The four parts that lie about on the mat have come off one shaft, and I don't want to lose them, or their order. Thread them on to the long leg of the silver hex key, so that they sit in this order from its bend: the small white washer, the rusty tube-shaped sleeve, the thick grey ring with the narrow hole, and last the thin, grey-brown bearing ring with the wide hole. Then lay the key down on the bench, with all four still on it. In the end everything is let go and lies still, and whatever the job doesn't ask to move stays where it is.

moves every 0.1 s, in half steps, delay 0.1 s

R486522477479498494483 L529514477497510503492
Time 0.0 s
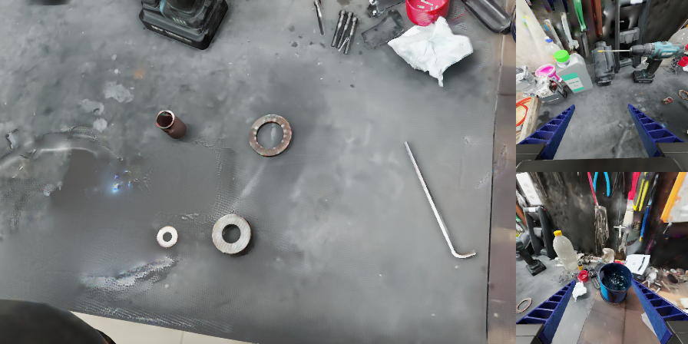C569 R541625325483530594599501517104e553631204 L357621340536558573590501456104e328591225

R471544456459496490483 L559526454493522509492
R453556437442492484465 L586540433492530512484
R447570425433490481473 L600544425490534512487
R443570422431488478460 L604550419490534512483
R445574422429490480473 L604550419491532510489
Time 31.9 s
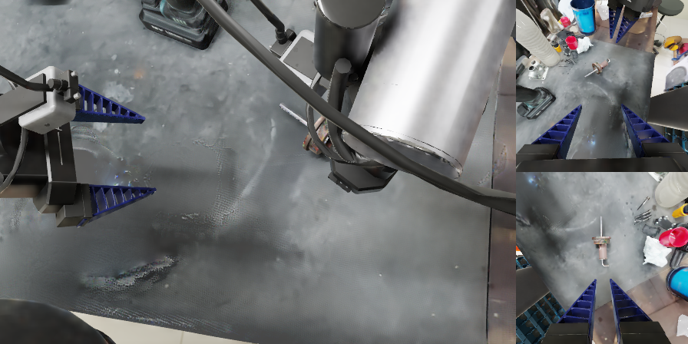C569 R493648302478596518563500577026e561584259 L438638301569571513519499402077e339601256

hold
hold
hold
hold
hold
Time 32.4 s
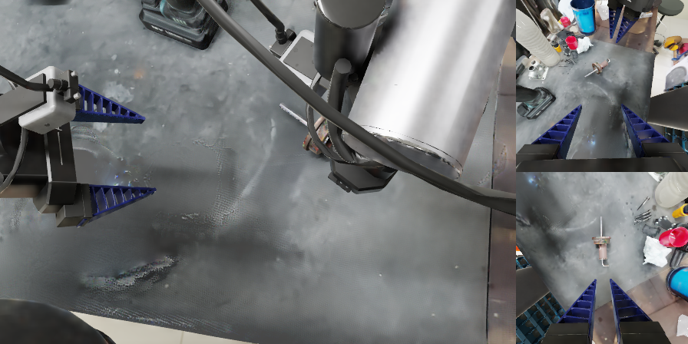C569 R493648302478596518563500577026e561584259 L438638301569571513519499402077e339601256

done
